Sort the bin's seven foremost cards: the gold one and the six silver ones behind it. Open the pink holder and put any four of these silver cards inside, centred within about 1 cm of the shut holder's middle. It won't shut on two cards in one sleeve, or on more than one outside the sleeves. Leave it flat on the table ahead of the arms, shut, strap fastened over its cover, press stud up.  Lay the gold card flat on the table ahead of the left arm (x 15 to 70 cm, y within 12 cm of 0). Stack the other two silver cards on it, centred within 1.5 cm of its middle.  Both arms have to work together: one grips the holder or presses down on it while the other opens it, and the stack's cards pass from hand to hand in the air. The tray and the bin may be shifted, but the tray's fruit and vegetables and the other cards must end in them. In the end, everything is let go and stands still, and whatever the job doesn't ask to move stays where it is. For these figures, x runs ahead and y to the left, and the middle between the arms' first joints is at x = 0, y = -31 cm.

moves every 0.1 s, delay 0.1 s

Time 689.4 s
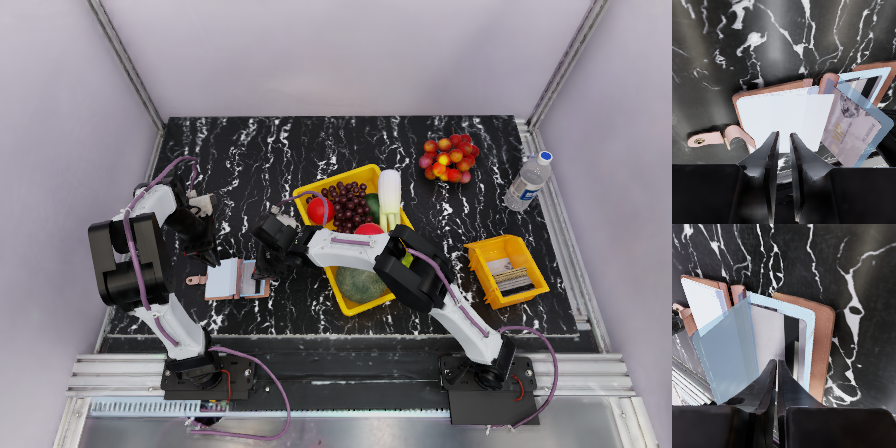C560 R449735352445581523583556502000 L425729359530595502595470507004

R545407512502502507500 L531489500501500490500
R541398524505505511500 L534492500500500492500
R540397528506507511500 L537493500500500493500
R545409530506509507500 L536497500500499494500
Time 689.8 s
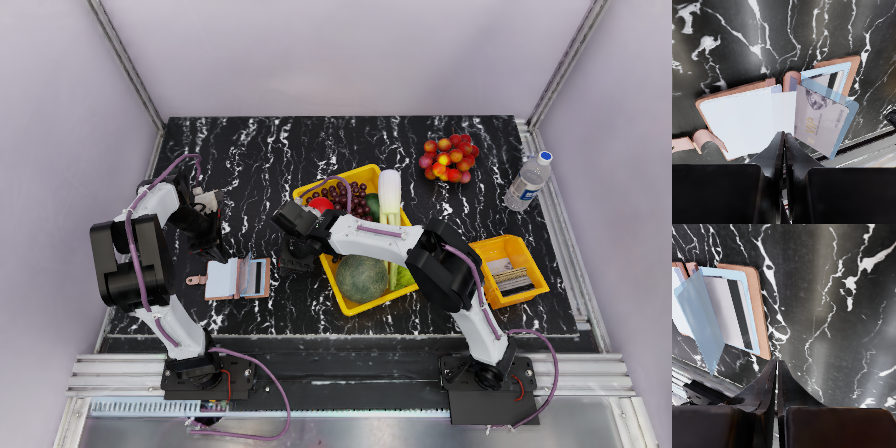C560 R468725353456587521589546497000 L432726360538592503592461506000

R551421530505510504500 L533501500500498496500
R555428532505512502500 L529506500500497497500
R557428535506514501500 L528510499499497498500
R557423537508516501500 L524513499499497498500
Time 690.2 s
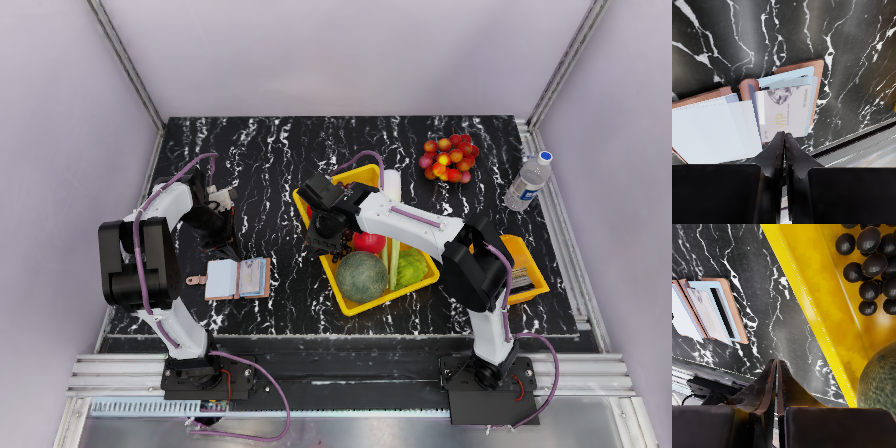C560 R486715359466592522592537487000 L441726360541591503591459505000

R555420538509516502500 L522515499
R556422536510517502500 L519518499
R559427532510517501500 L518519498
R562435526509517500500 L514516498
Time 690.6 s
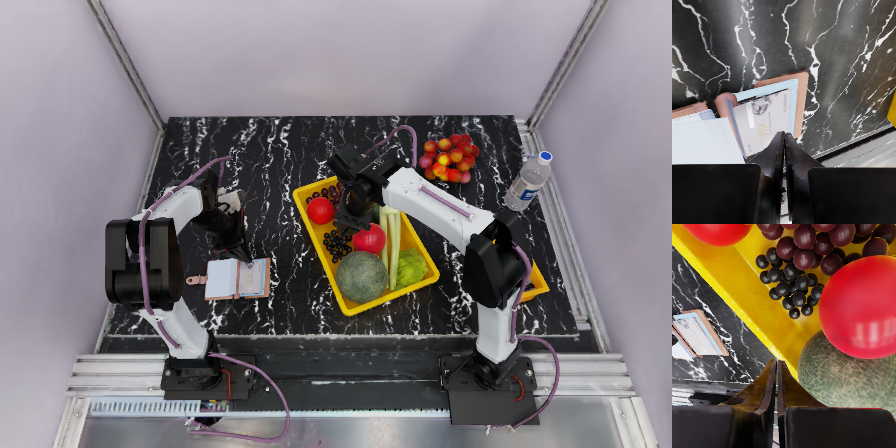C560 R505706368480595523592526472000 L446728361542591504591458506000

R563441522509517500500 L510513497
R563448517509518500500 L501507496498499501500
R564454513509518499500 L494502494497500502500
R564462508509518499500 L484498492497500504500
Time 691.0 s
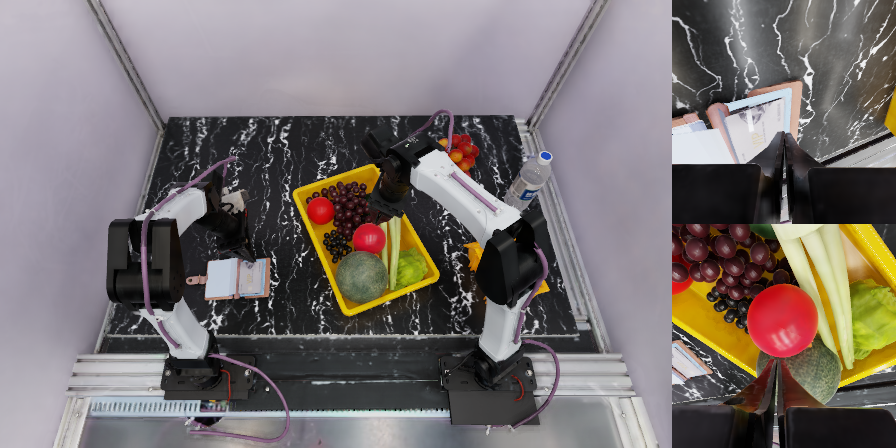C560 R525701372494598521589515457000 L448729361542591505591458506000

R566472503508519498500 L475493492497500506500
R568484497507520497500 L463494493498500508500
R568489495507521496500 L455497493499501510500
R567492495507522496500 L454501491500503510500
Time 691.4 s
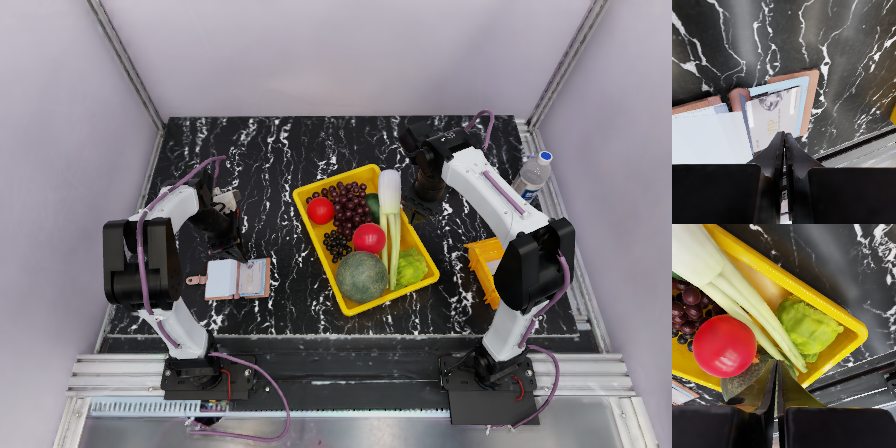C560 R546701369507599516581503442000 L441727360539592504591460508000

R567493497508524496500 L455503489500505510500
R567494498508526496500 L465503491502513509500
R568496498508527496500 L473503494504519509500
R556493502510524496500 L480504496506524509500
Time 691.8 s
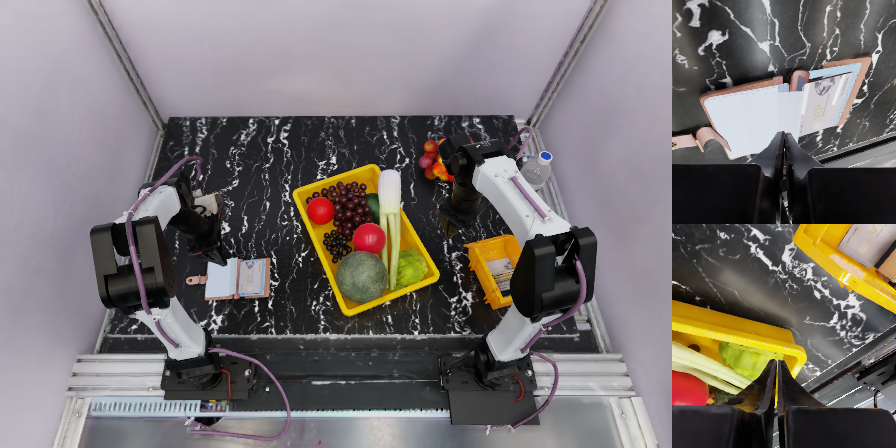C560 R568707364518598504567491426000 L430728358534594503594466505000

R545491505511521497500 L481505496506526509500
R536489508512519497500 L482505496506525508500
R533489509512518497500 L483505496505524508500
R538495507511520496514 L484505496505522508500
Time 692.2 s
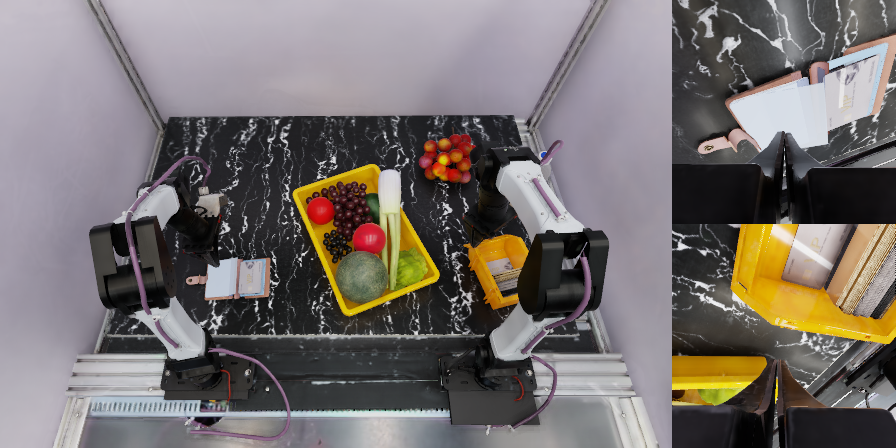C560 R582710360523597495553483417000 L425729358529596502594471482000

R542500506509522496508 L484505496505521508500
R537505507509520496519 L485505496504519507500
R531508512510517496511 L486505495504518507500
R523510515510513495521 L488506495503516506500
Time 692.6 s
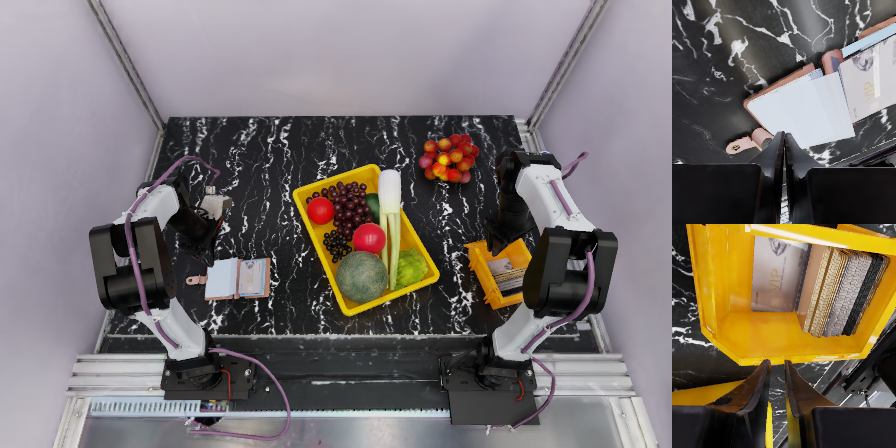C560 R592714356524596486538478410015 L422729358526597502590477463000

R520509518511511495512 L488506494502514506500
R519506519512511495515 L490506494502512506500
R518503519513510496508 L490507493502510506500
R515498519513509496506 L492506493501507505500
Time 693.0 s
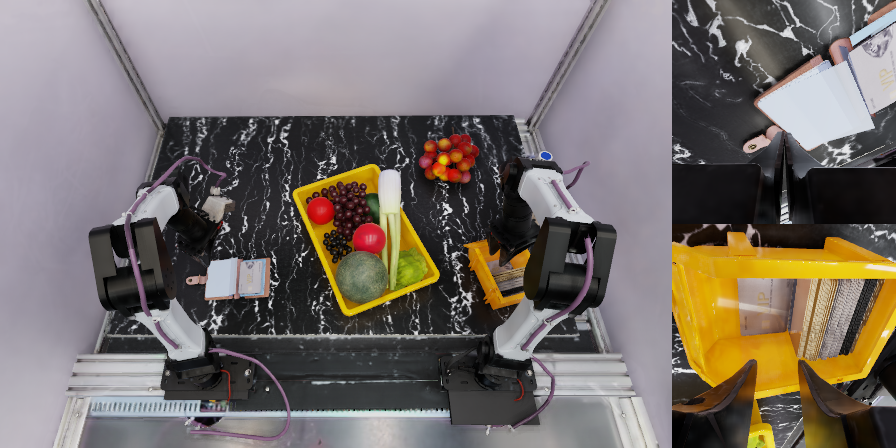C560 R596720355525595481533473410035 L420730358523597502585481452000

R512494520514508496500 L494505494500505504500
R509492520514507496500 L495505496500502503500
R508491520514506496500 L496505495500501503500
R508491519513506497500 L496505495
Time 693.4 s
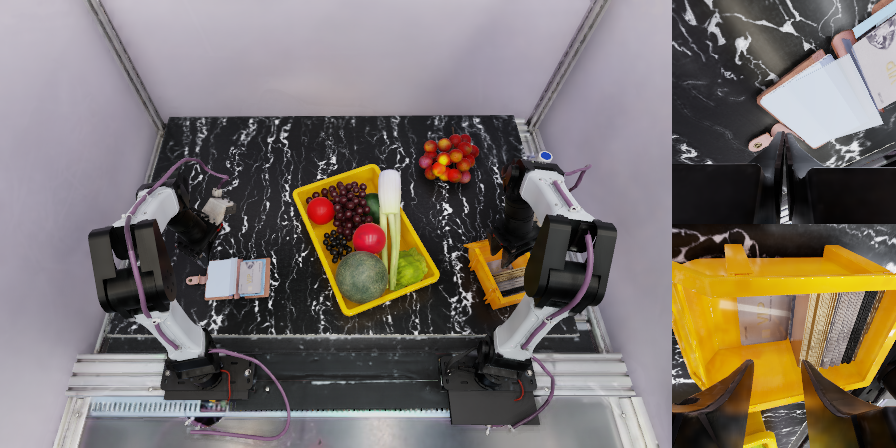C560 R597721355525595481531473409037 L419730358522598502583482448000

R508490519513506497500 L497504495
R508490517512505497500 L498502497
R506490514511504497500 L498501499
R503490511508502498500
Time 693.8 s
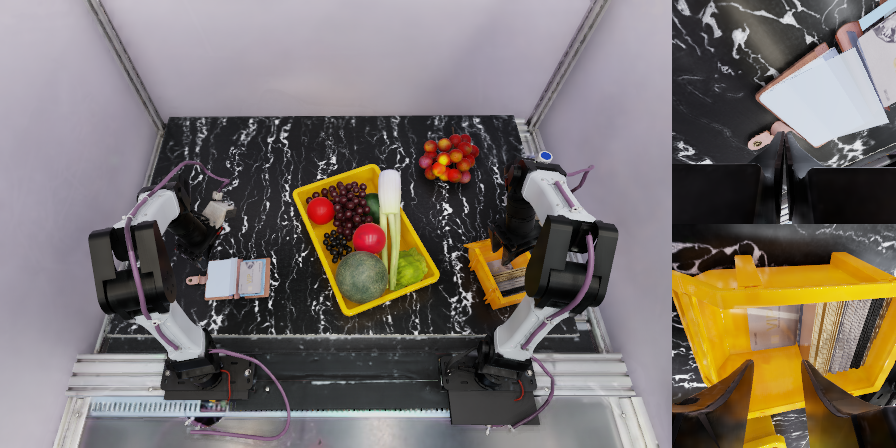C560 R599721358526595485527478406037 L418731357520598501583484447000

R501492507505501499500
R500497502
R500499501
hold
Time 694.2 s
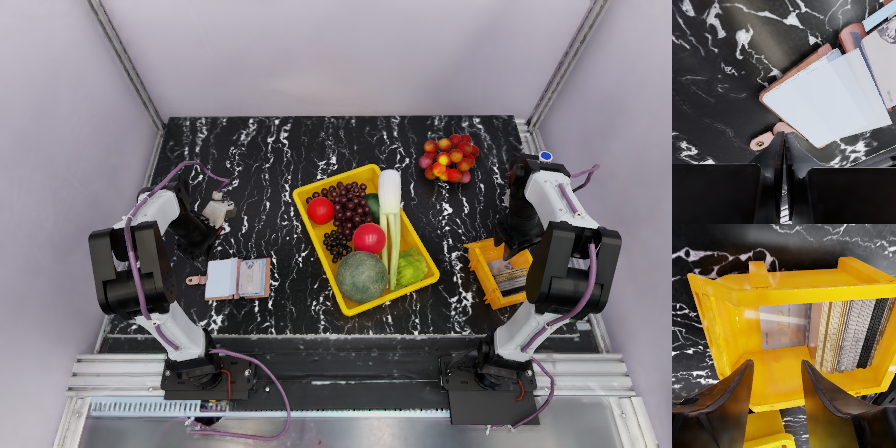C560 R599719359527596490525483405037 L418731357519598502584485447000

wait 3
R500506501
R500514501501499500500
R500523500
R499532498501499501500
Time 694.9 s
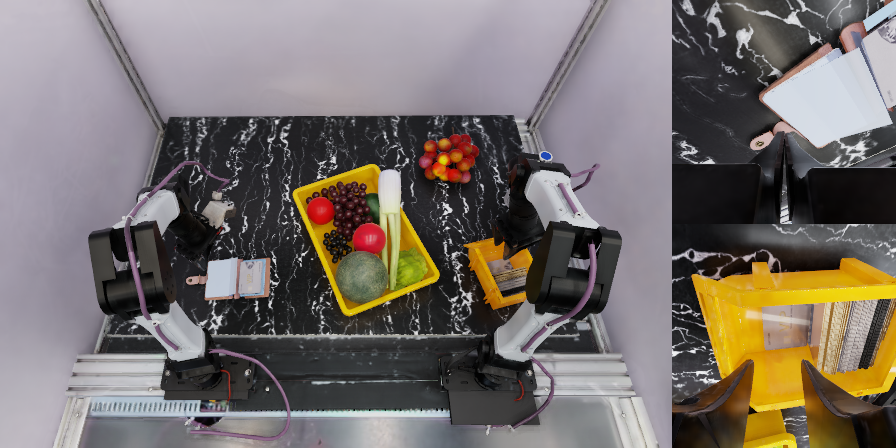C560 R599719360528596492525484404037 L418731357519598502584485447000

R499535495
R499536496500499502500
R499531497
R498528496
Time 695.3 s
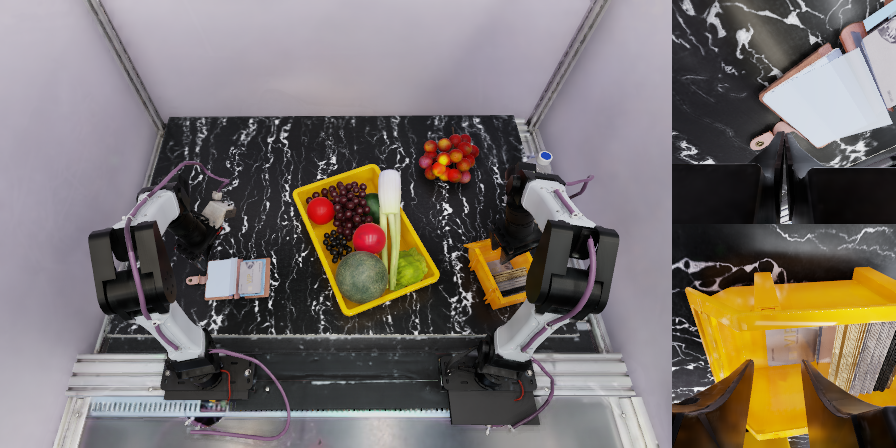C560 R600726360528596494524487404037 L418731357519598502584485447000

R497526494498498502500
R497524492498498502500
R497521491497498502500
R496517491496498503500
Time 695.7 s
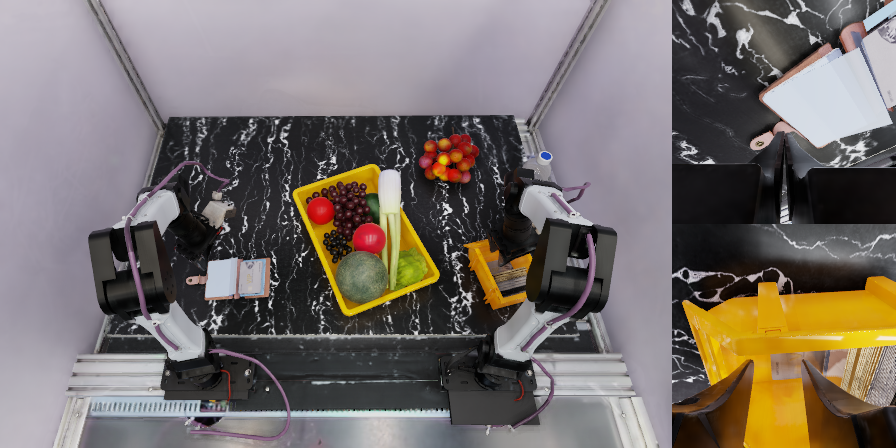C560 R600730361528596496524489404037 L418731357519598502584485447000

R496514492496498503500
R496514492496498503500
R496513491495498503500
R495513491495498503500
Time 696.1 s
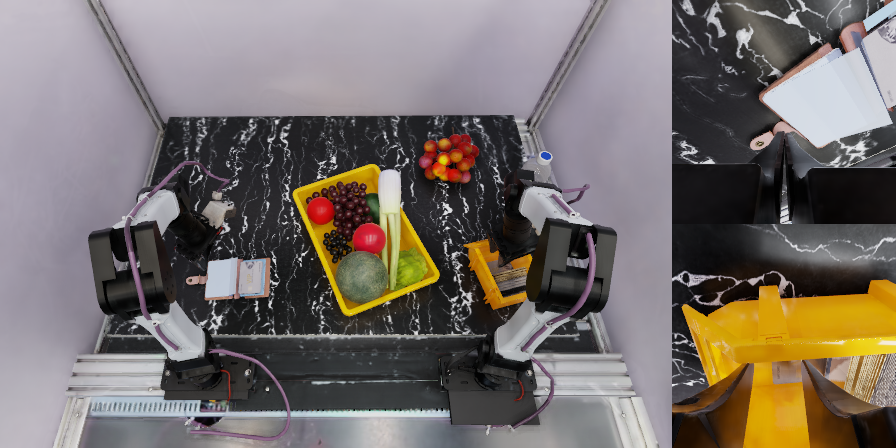C560 R601731361529596497524489404037 L418731357519598502584485447000

R495512491495498503500
R495508493497499502500
R497503497
R498500500
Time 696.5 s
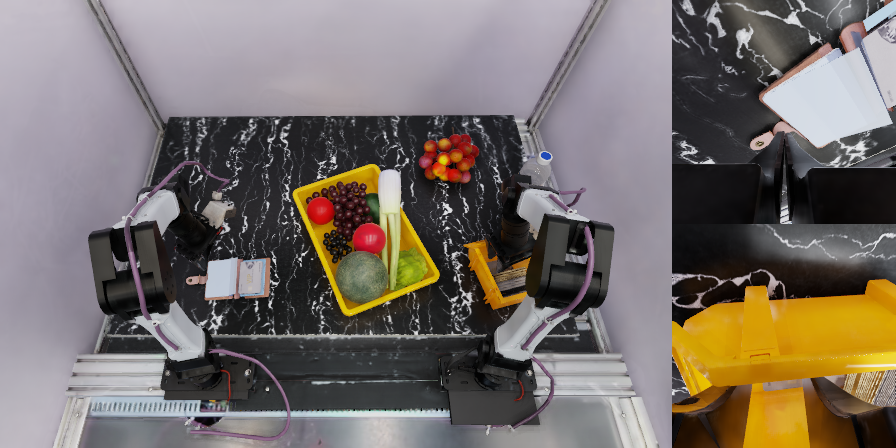C560 R600734358527596492526485404037 L418731357519598502584485447000

R499499501
hold
hold
R500500501
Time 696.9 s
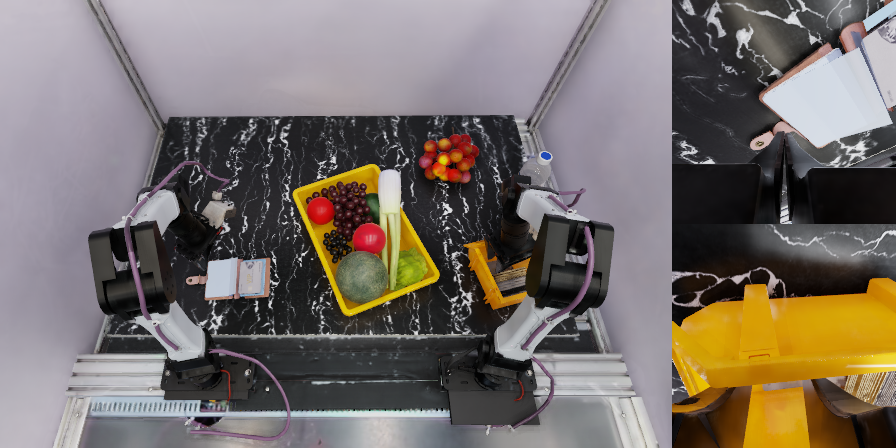C560 R600735358526596493526486404037 L418731357519598502584485447000

R500502501
R500504501
R500505500
R499506499
R499507499
R500506499
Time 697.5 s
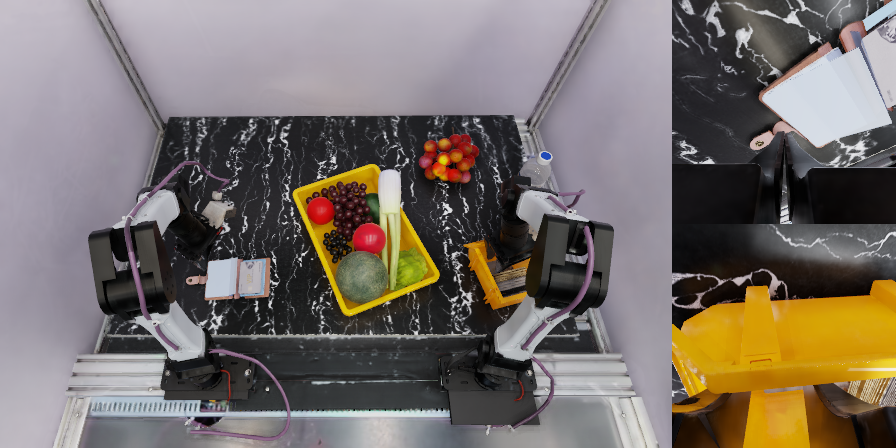C560 R600735359527596493526486404037 L418731357519598502584485447000

R500505500
R500504500
R500503500
R500502499
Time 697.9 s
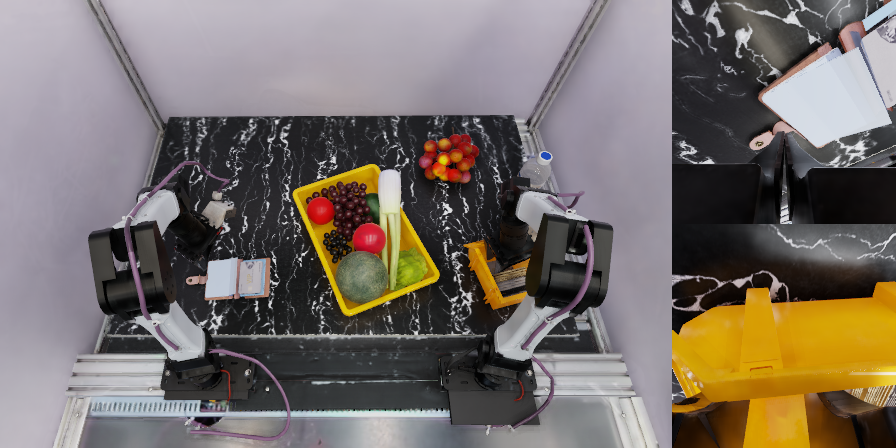C560 R600736359527596494526487404037 L418731357519598502584485447000

R499502499
R499502499
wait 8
R501501498
R501501496
R501501495
R501501494
R501501493
R502501491
R502501491
R501501492
R502501493
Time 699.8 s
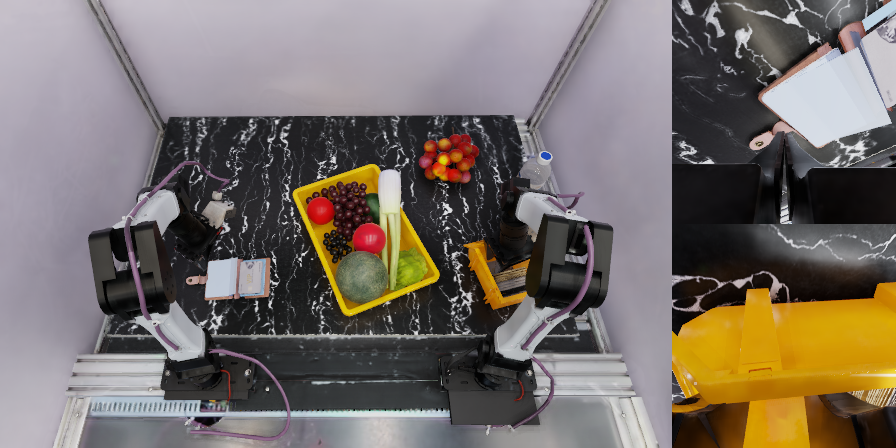C560 R600736359527596494526487404037 L418731357519598502584484447000

R502501492
R502500492
R502500492
R502501492
R502501493
R502501493
R502501492
R502500492
R502501492
R502501492
R502500492
R502500492
R502499492
R502499493
R502499493
R502499493
R502499493
R502499493
R502499493
R502499493
R502499493
R502499493
R502499493
R502499493
R502499493
R502499493
R502499493
R501498495
R501498496
R501497498
R500496499
R500496499
R500496499
R501496498
R501497497
R501497496
R501497495
R501497495
R501497495
R501497495
R501497495
R501497495
R501497495
R501497496
R501498499
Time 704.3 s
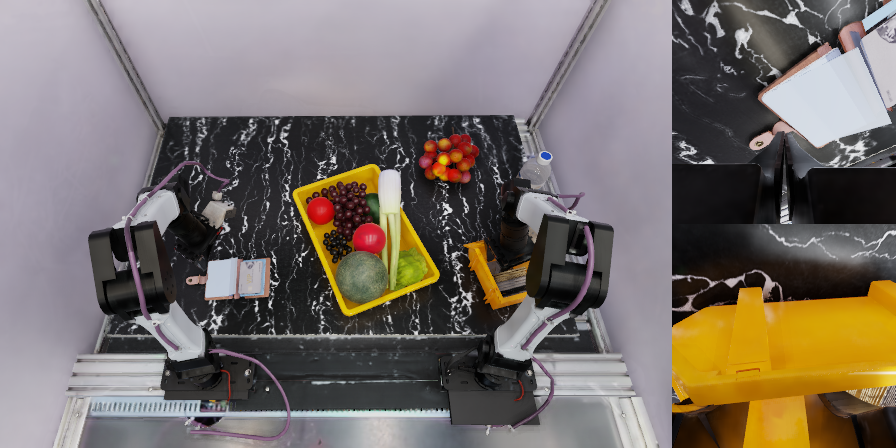C560 R600736357526596493525486404037 L418731357519598502584484447000

R501498501
R501498501
R501498502
R501498502
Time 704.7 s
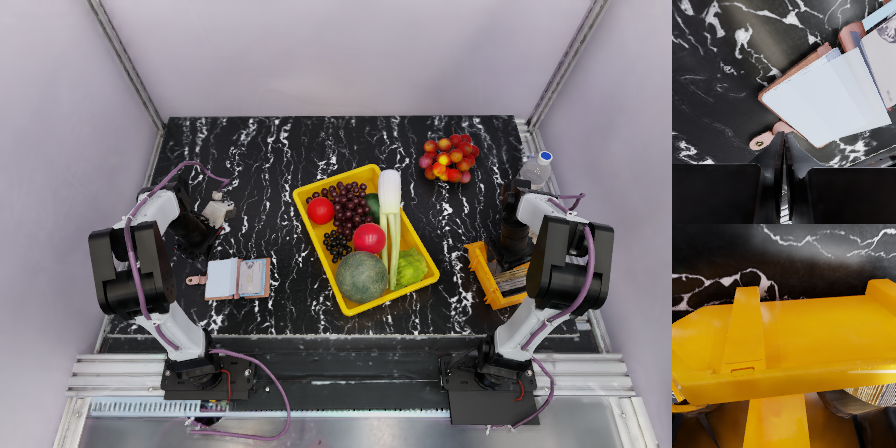C560 R600736357526596493525486404038 L418731357519598502584484447000

R501499502
R501499502
R501500502
R501500502
R501500502
R501501502
R501502501
R501503501
R500504501
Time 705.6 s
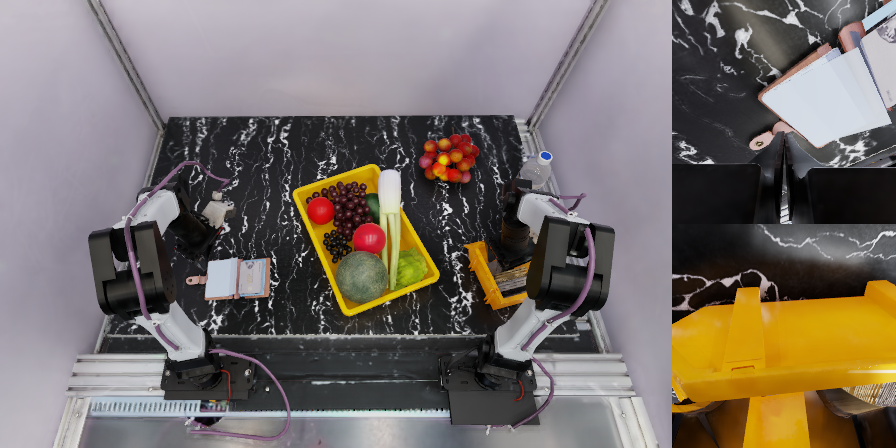C560 R600736357526596493526486404038 L418731357519598502584484447000

R500503501
R500503501
R500503501
R500503501
R500503501
R500503500
R500503500
R500502500
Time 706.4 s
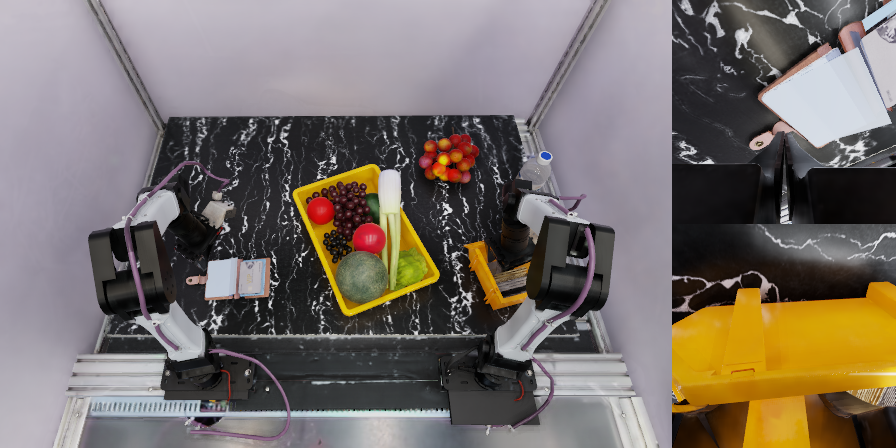C560 R600736357527596494526486404038 L418731357519598502584484447000

hold
R500502499
R500502499
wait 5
R500501497
R500501496
R501501493
R502501490
R503501488
R503500487
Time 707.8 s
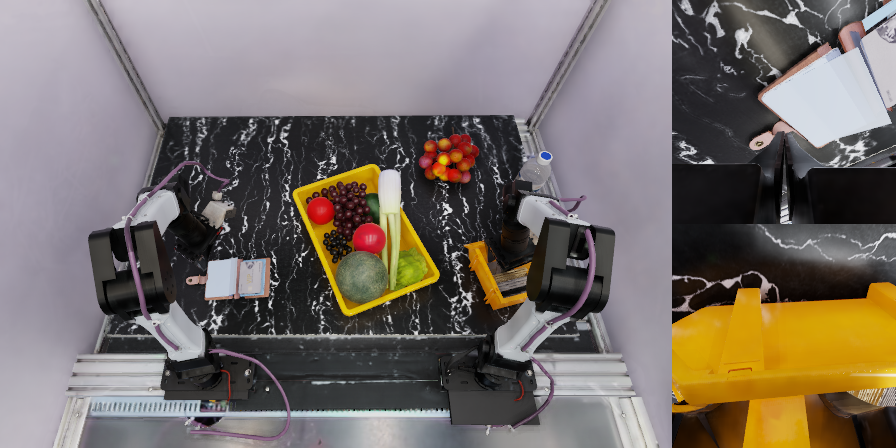C560 R600736357527596495526488404038 L418731357519598502584484447000

R504500484
R504499482497499500500
R504498482496499500493
R503497482496499500493
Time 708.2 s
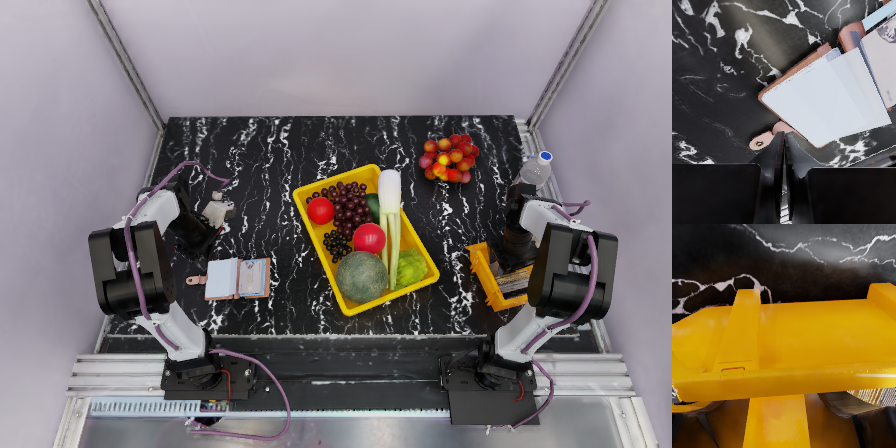C560 R601736356527596497525490404038 L418731357519598502584484447000

R502495484496499500488
R501494483496499500490
R501492484496499500486
R500490484495499500490
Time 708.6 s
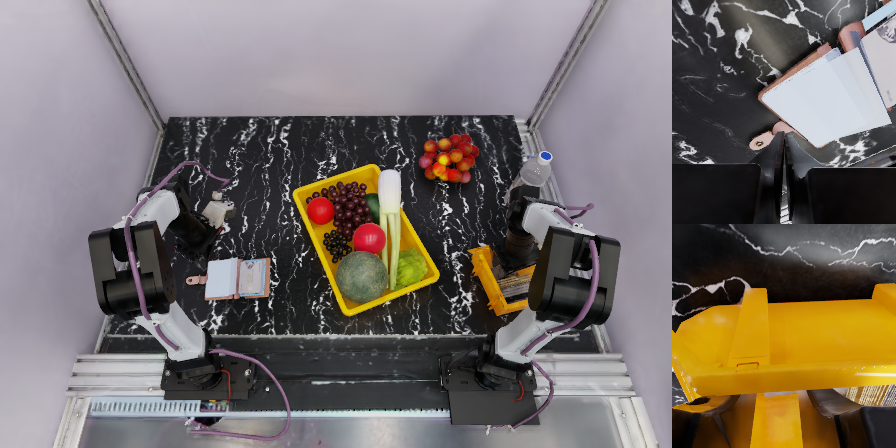C560 R602736354527596498525491404028 L418731357519598502584484447000

R500488484495499500488
R500487483495499500493
R501485483496499500494
R502484483497499500500
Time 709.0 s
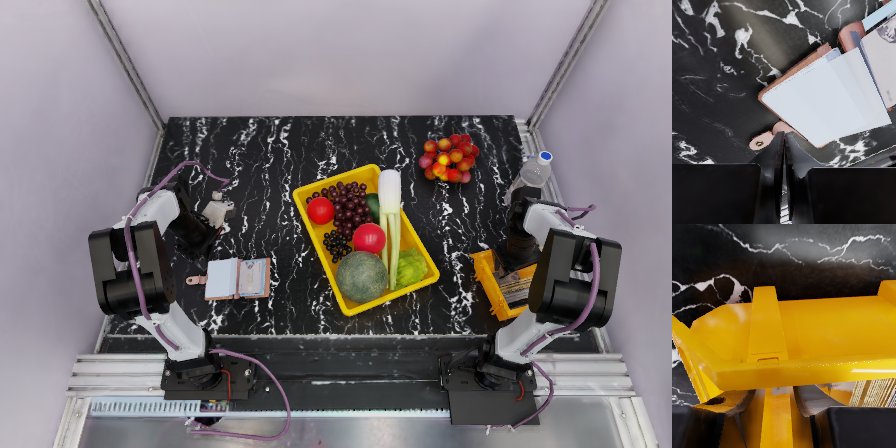C560 R602735353526596496525489404016 L418731357519598502584484447000

R502484483497499500500
R502484483497498500500
R501486483497498500500
R501487482497498500500
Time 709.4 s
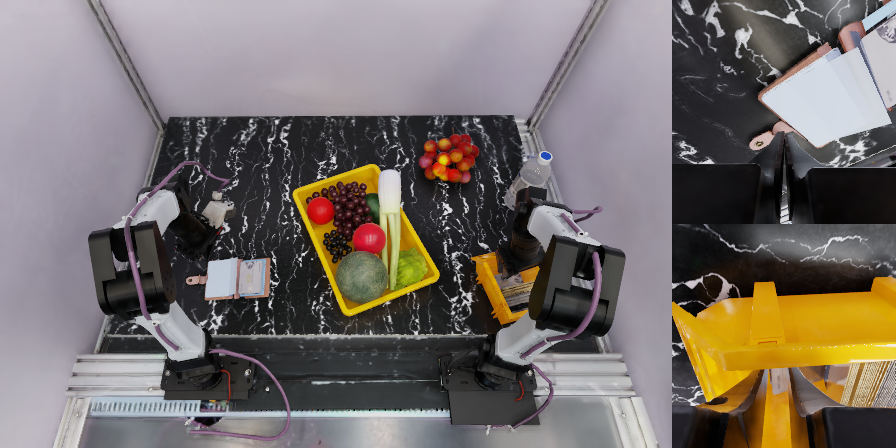C560 R603733350527596496525489404014 L418731357519598502584484447000

R501488483497499500500
R501489483497499500500
R500491484497499500500
R500492484497498500500
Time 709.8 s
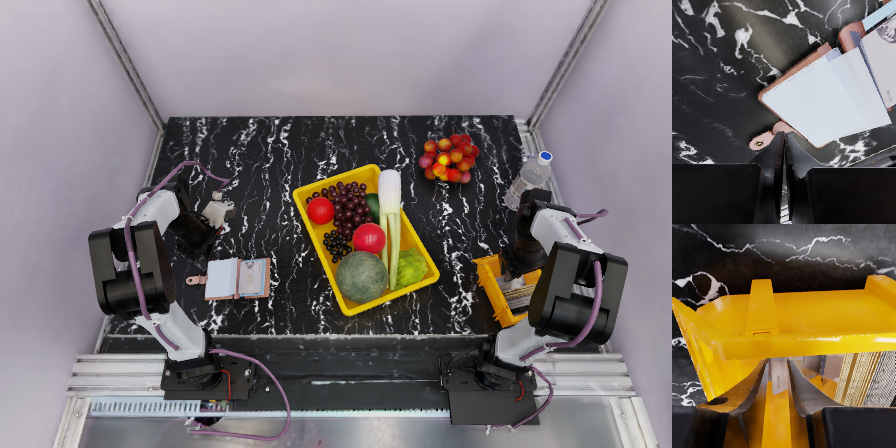C560 R604731348527596496525489404014 L418731357519598502584484447000

R500493484497498500500
R500493485497498500500
R500493486497499500500
R500493488497499500500
